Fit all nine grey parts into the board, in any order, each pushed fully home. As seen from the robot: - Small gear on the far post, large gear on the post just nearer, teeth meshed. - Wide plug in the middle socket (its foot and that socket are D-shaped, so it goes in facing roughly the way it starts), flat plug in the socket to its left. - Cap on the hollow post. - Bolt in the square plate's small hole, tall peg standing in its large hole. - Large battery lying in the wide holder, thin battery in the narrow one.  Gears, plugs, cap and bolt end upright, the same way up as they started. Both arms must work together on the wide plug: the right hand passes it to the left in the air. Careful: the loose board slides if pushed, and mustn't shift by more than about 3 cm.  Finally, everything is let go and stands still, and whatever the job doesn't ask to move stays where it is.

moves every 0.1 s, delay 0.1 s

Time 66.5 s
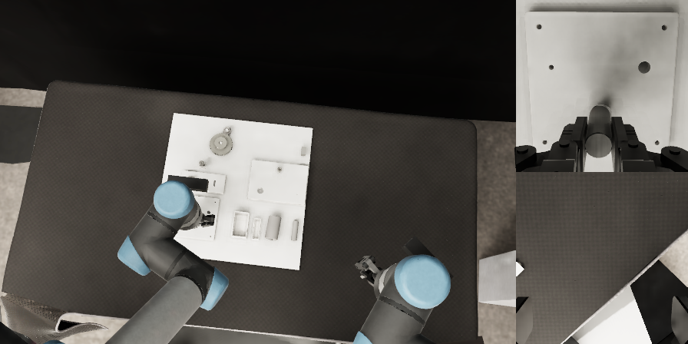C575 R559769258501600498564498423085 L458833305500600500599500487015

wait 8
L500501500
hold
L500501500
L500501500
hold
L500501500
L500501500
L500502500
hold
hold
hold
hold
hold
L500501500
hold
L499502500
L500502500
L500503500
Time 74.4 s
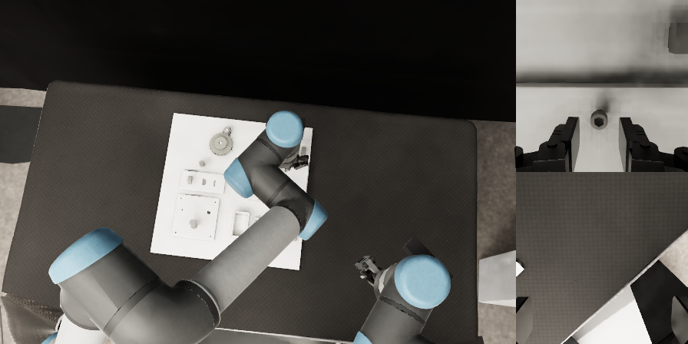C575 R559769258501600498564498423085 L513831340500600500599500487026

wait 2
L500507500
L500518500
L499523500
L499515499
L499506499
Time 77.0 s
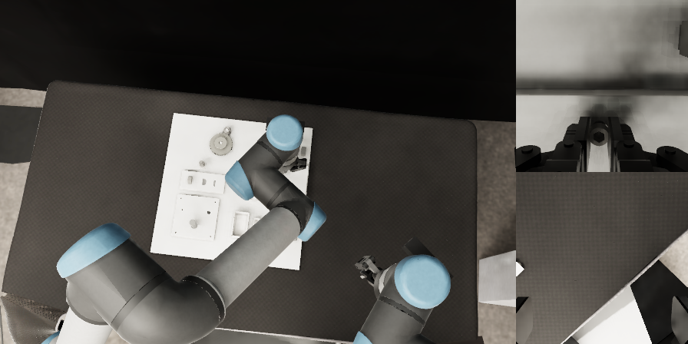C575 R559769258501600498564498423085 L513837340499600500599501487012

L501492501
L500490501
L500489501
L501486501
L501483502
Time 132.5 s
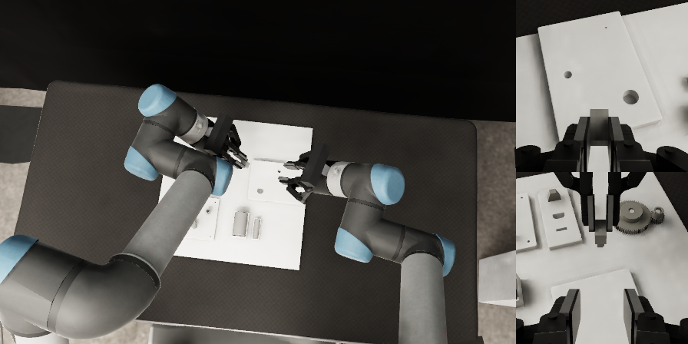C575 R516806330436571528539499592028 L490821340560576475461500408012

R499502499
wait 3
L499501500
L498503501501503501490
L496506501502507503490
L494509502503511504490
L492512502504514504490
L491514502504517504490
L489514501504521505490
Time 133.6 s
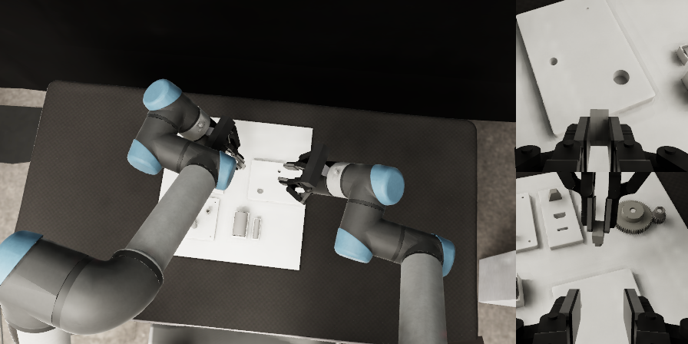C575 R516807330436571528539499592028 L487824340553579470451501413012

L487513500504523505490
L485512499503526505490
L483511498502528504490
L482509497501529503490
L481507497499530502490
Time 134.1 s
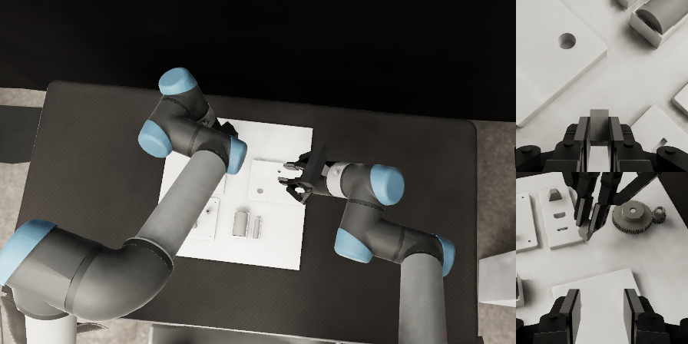C575 R516807330436571528539499592028 L480831339531584456419499441012

L481505496498530501490
L481502496496530500490
L481499495496528499490
L482497496494526499490
L483496496494523498490
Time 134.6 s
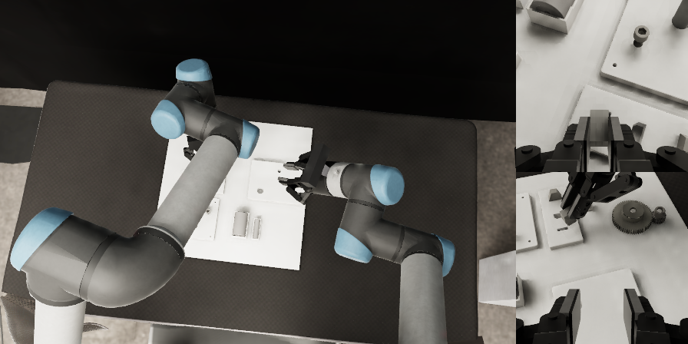C575 R516807330436571528539499592028 L470832337507582443401497483012

L486495497494520498490
L489495498495517498490
L492496499496513498490
L495497500498508498490
L498499501500503499490
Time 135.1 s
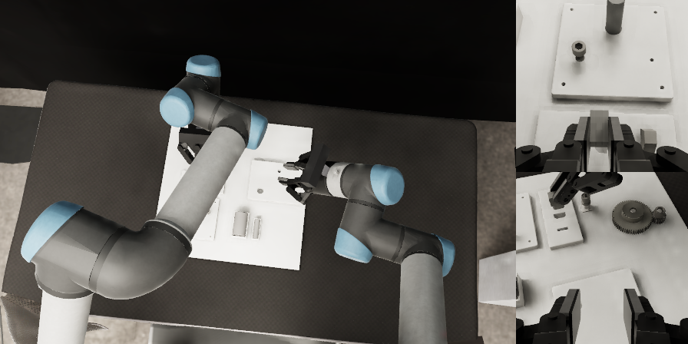C575 R516807330436571528539499592028 L464830335492576436401500511012

L500499502
L501499502
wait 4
L501503500
L500510500
L500514500
L500510500
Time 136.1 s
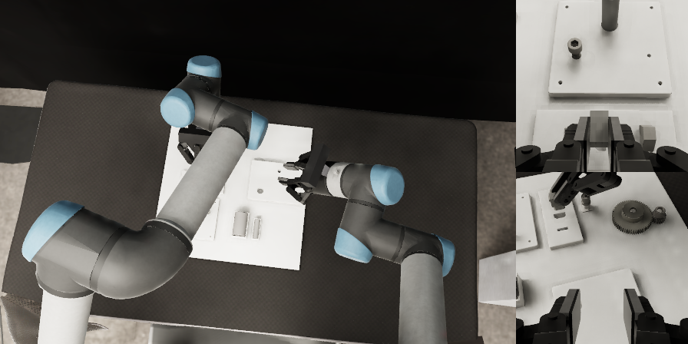C575 R516807330436571528539499592028 L464832335492577437401500513012

L500505499
L499502499
L499502499
L499502499
L499502499
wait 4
L500501499
L499502498
L499502498
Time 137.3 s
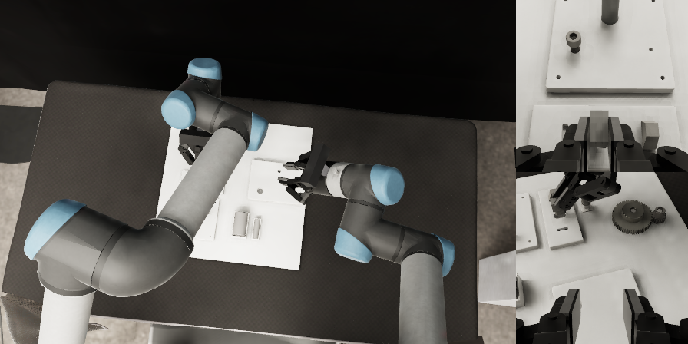C575 R516807330436571528539499592028 L464834335492577436401500513012

hold
L500501500
hold
L500501500
L500501500
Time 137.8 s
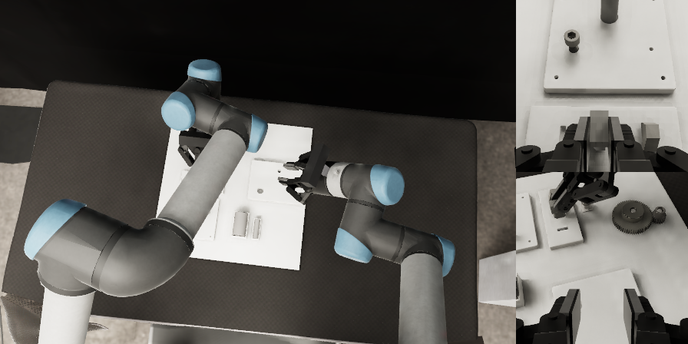C575 R516807330436571528539499592028 L464835335492577436401500513012

L500501500
L500501501
L500501500
L500501500
L500501500
hold
L500501501
hold
L500501500
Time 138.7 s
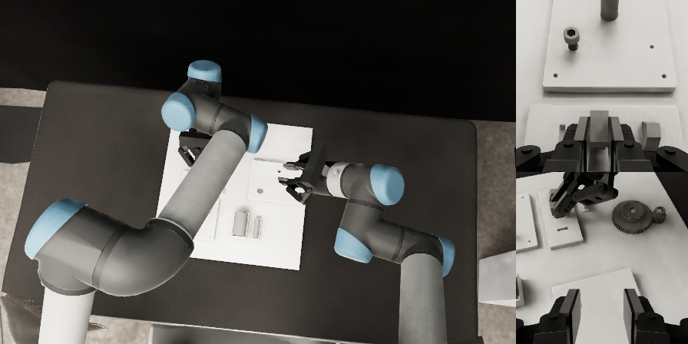C575 R516807330436571528539499592028 L464836335492577436401500513012

hold
L500501500
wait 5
L500501500
L500502500
L500502500
L500503500
L500503500
L500504500
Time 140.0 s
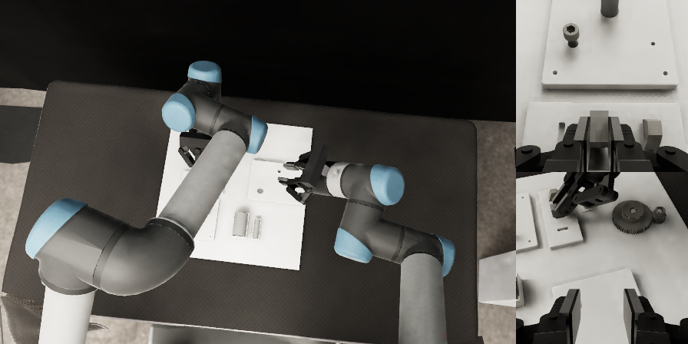C575 R516807330436571528539499592028 L464837335492577436401500513012

L500503500
L500503500
hold
hold
hold
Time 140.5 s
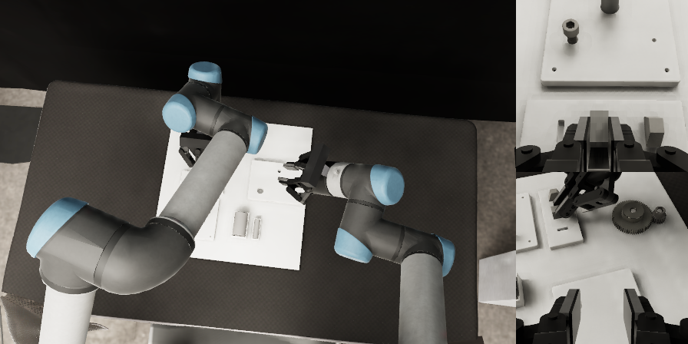C575 R516807330436571528539499592028 L464838335492577436401500513012

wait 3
L500501500500500500514
L500501500500500500506
L500501500500500500506
hold
hold
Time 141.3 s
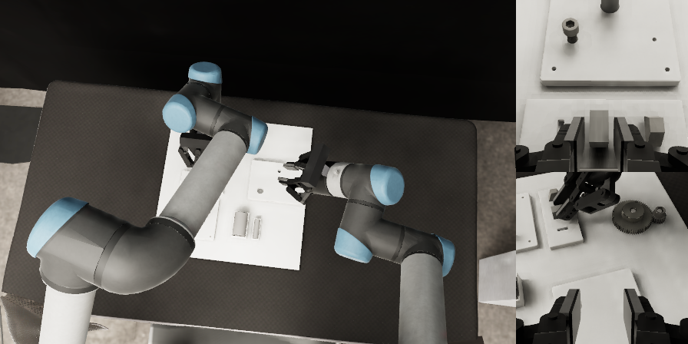C575 R516807330436571528539499592028 L464838335492577436401500513019

hold
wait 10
L501494506
L504480520
L506463535
L506452542
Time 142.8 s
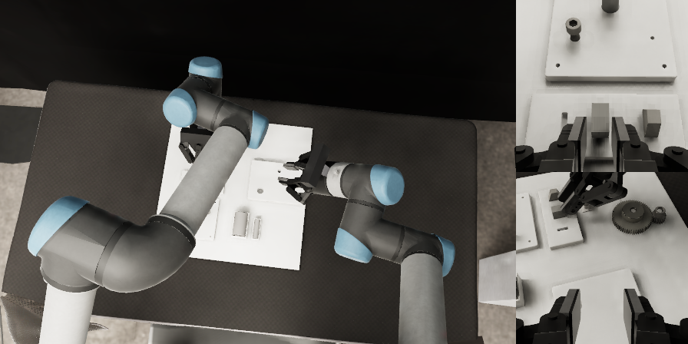C575 R516807330436571528539499592028 L465834339492577436401500513018

L503453537
L501466525
L499484512
L499496503
hold
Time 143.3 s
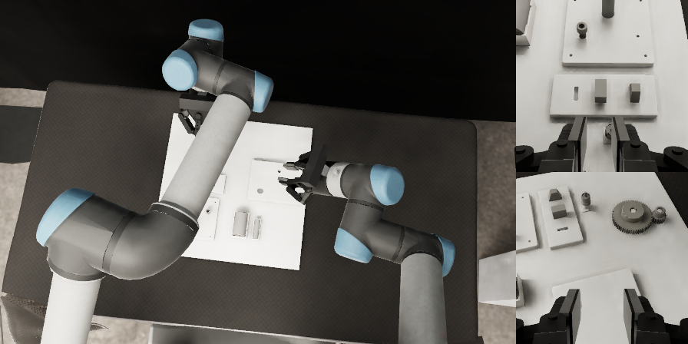C575 R516807330436571528539499592028 L466819351492577436401500513018

hold
hold
hold
hold
hold
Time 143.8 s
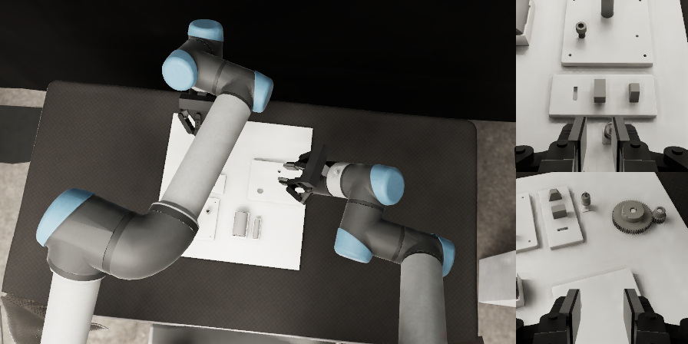C575 R516807330436571528539499592028 L466819351492577436401500513018

hold
hold
hold
hold
hold
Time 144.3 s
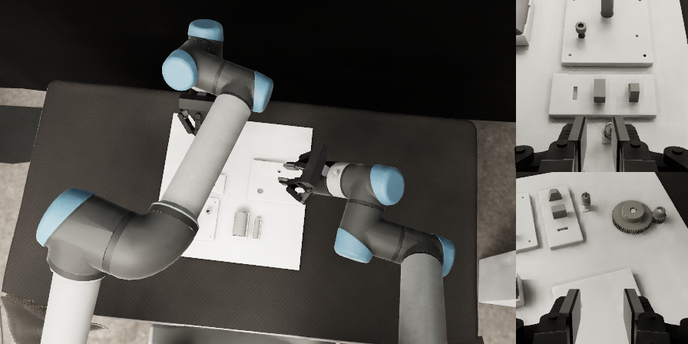C575 R516807330436571528539499592028 L466819351492577436401500513018

hold
hold
hold
hold
hold
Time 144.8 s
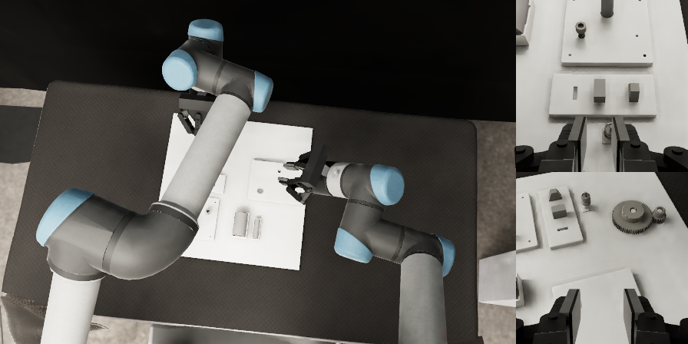C575 R516807330436571528539499592028 L466819351492577436401500513018

done
